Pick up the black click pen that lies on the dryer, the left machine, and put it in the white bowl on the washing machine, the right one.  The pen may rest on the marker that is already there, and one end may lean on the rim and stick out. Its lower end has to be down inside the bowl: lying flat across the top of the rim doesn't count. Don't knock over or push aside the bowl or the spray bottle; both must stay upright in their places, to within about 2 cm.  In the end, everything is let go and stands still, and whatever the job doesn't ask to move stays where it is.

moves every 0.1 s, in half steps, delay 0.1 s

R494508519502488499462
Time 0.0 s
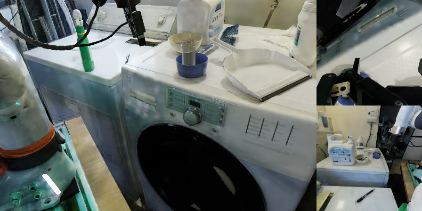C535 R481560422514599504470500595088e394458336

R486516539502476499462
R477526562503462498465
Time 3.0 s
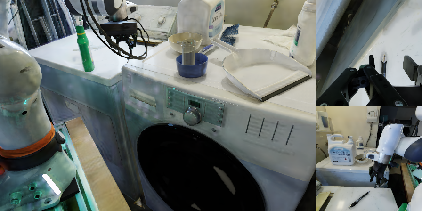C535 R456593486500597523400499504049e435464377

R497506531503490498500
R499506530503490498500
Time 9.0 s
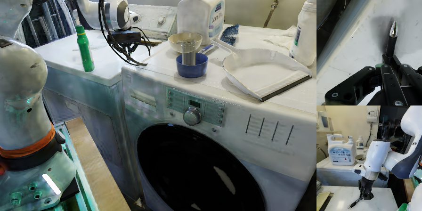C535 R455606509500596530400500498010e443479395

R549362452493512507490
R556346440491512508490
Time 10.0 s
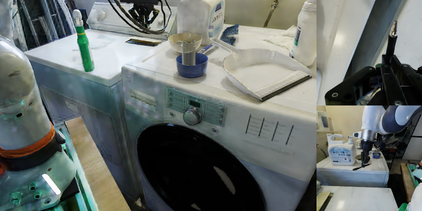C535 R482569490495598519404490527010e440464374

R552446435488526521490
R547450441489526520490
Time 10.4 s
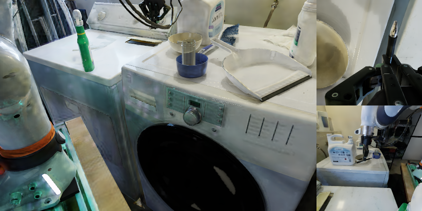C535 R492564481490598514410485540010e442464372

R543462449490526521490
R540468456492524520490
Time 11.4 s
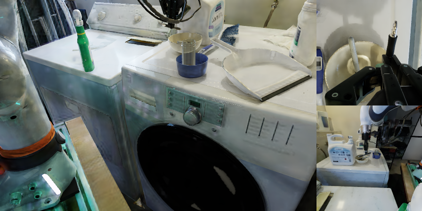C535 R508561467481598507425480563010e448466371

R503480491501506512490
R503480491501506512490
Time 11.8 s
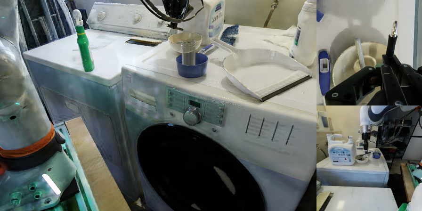C535 R511561465479598507428480566010e449467372

R490478500502502511490
R487478502504500509490
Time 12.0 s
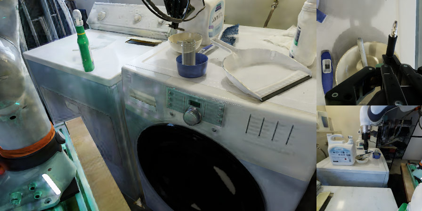C535 R511561465479598506429480567010e449467372

R485478503504500509490
R485478503504500509490
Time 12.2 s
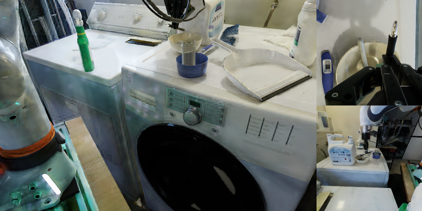C535 R511561465479597506429480567010e450467372

R485478503504500509490
R488482501505500507490
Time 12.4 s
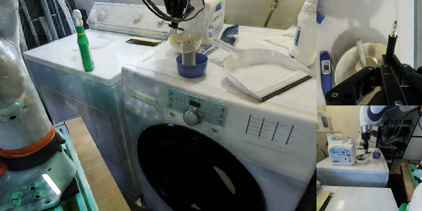C535 R511560465477597507430479568010e450467372

R493486500
R493492497
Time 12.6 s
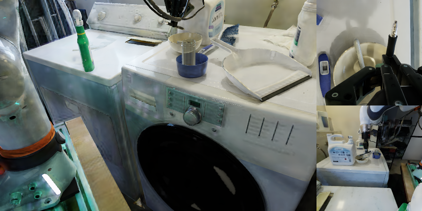C535 R510559466475597508431477568010e450467372

R493496497
R495498496
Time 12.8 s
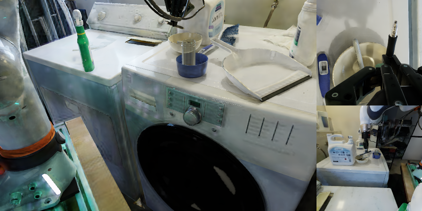C535 R510559466475596509431476568010e450467371

R496498498
R498498497
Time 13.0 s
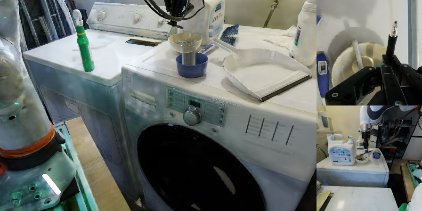C535 R510559466474596509430475567010e450467371

R497500495
R498500494
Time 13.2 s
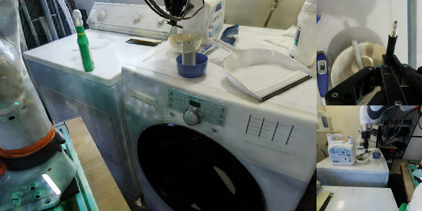C535 R510558466475596509430475567010e450467371

R498502494
R498502497
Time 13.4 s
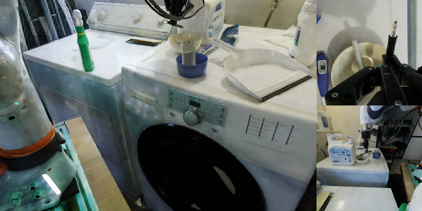C535 R510558466475596509430475567010e450467371

R498504497
hold
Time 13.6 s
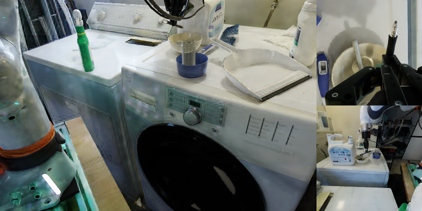C535 R510558465475596509430476567010e450466371

hold
hold
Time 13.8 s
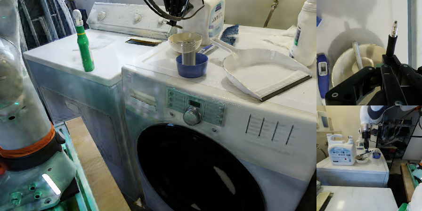C535 R509558465474596508430476567010e449466371

hold
R502500503
R502500503
R502500503
R506514505497502499490
R509530506497506502490
R512548507495508503490
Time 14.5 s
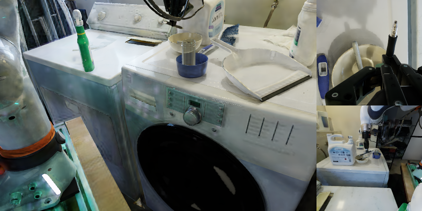C535 R509558465474596508430476567010e449466371

R514560510495510503490
R515560511494510502490
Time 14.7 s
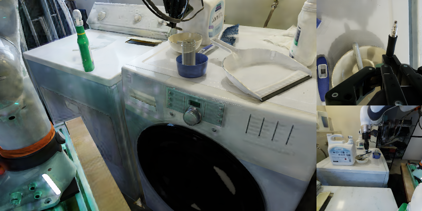C535 R509561465474596508431476568010e450467371

R514556510496508501490
R513546508496506501490
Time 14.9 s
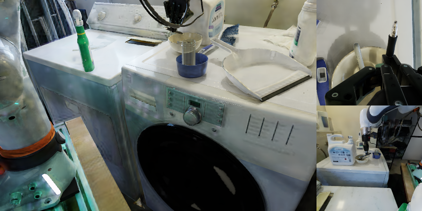C535 R510565465473596508432475569010e452468372

R512538507497504499490
R511532505
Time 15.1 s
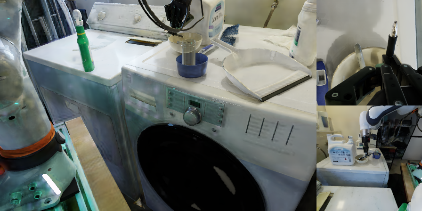C535 R510568465472596508433475570010e453469373

R511526505
R511526505
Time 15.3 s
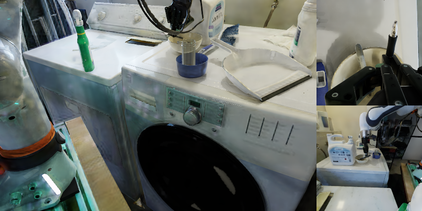C535 R510569466472596508433475570010e453469373

R511528505
R508530504
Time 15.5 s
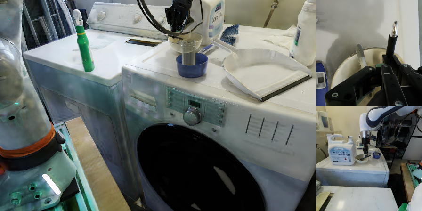C535 R510570466472596508433475570010e453469373

R508526504
R508520504
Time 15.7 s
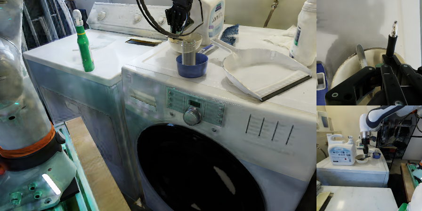C535 R510571466472596508433475570010e454470374

R509516506
R509512506
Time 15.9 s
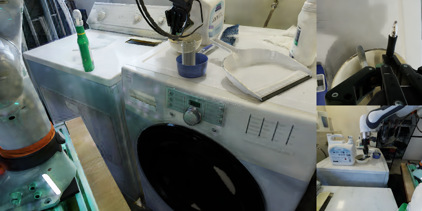C535 R510572465472596508433475570010e454470374

R509512506
R508510504
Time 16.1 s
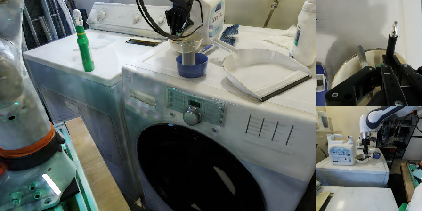C535 R510573466472596508433475570010e454470374

R508508504
R508504504
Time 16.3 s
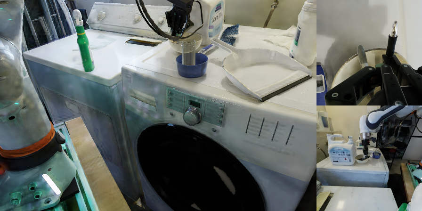C535 R510573466472596508434475570010e454470374

R508500504
R505498504
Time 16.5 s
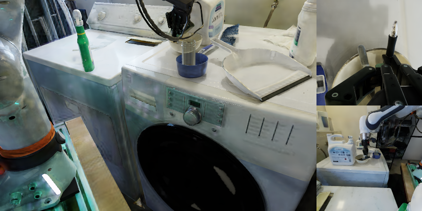C535 R511574466473596508434476571010e455471374

R503498501
hold
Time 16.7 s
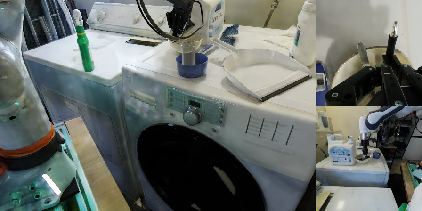C535 R511574466473596507434476571010e455471375

hold
hold
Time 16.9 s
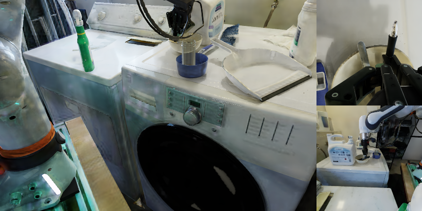C535 R511574466473596507434476571010e455471375

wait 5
R499498498498500501514
R499498498498500501514
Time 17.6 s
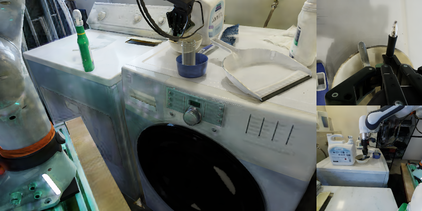C535 R511574466473596507434476571010e455471375

R500498500500500500514
R501498502500500500505
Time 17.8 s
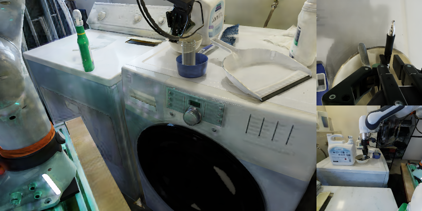C535 R511574466473596507434476571021e455471375

hold
hold
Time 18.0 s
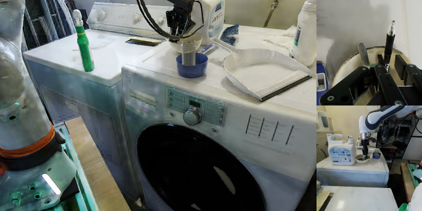C535 R511574466473596507434476571024e455471375

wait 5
R501476497
R503450493
R503412483
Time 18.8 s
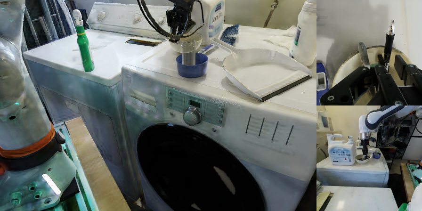C535 R511573466473596507434476571024e455471375

R502380472
R499366460501502497540
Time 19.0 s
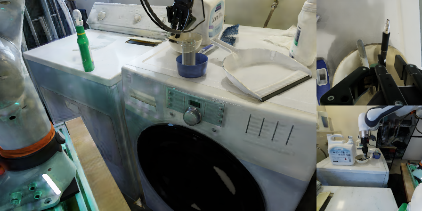C535 R512568466472596506433476571024e454470374

R494364453502502499540
R491404462502502499540
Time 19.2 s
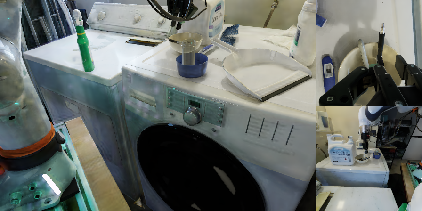C535 R512558464473596506433477571031e452468372

R490446475503502501540
R489482488503502501540
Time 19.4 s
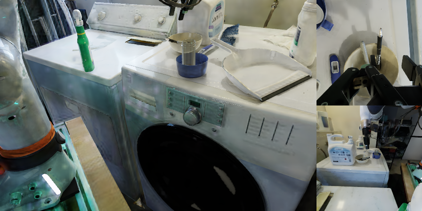C535 R513550461474596506433478571050e449466370

R489500495502500503533
R489504495502500503523
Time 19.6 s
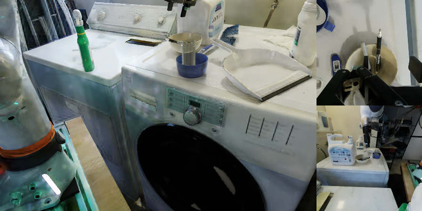C535 R512548460475597506433478571069e449465369

R489504495502500503514
R491504497
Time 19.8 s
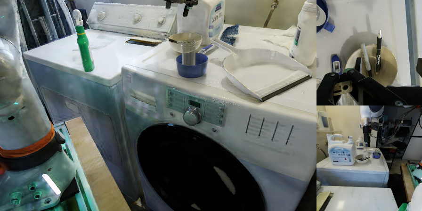C535 R512548460474597505433478571086e449465369

R493500497
R494498499
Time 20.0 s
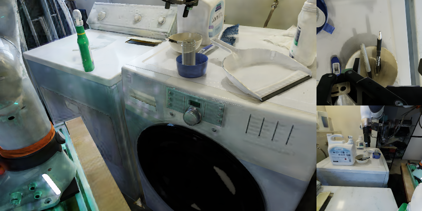C535 R512549460474596505434478571088e449465369

R497496499
R497496499
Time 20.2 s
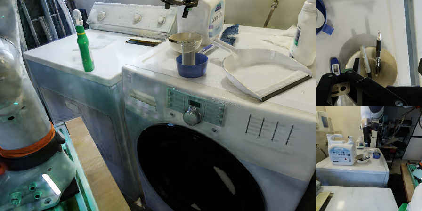C535 R511549460473596506434477572088e449465369

R500496500
R500496500
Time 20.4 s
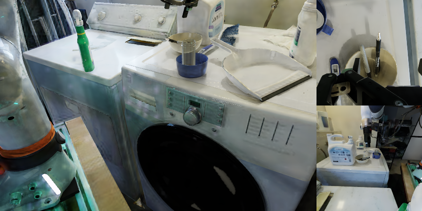C535 R511549460473596506434477572088e448465369

hold
hold
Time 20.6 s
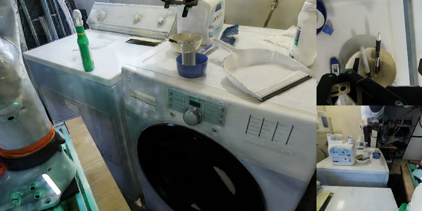C535 R511548460473596506434477571088e448465369

hold
R501504502
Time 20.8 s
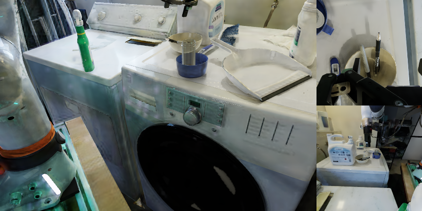C535 R511548460473596507434477571088e448465369

R501502502
hold
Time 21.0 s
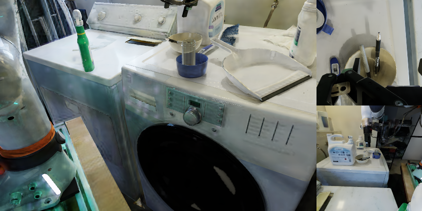C535 R511549460473596507434477571088e448465369

hold
hold
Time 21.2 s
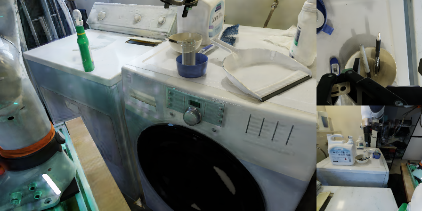C535 R511549460473596507434477571088e448465369

hold
hold
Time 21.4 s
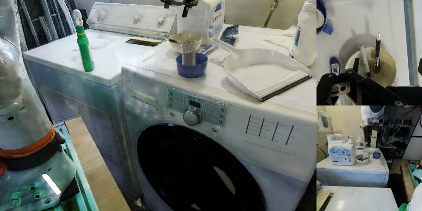C535 R511549460473596507434477571088e448465369

hold
hold
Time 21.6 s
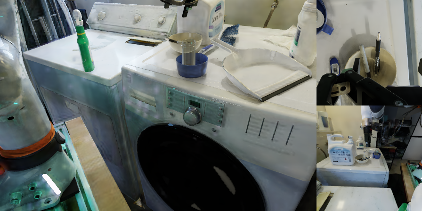C535 R511549460473596507434477571088e448465369

hold
hold
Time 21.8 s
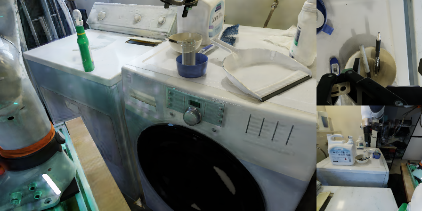C535 R511549460473596507434477571088e448465369

hold
hold
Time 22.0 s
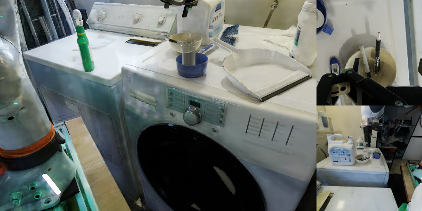C535 R511549460473596507434477571088e448465369

hold
hold
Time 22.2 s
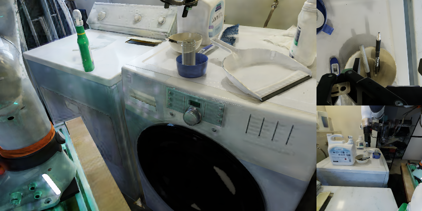C535 R511549460473596507434477571088e448465369

done
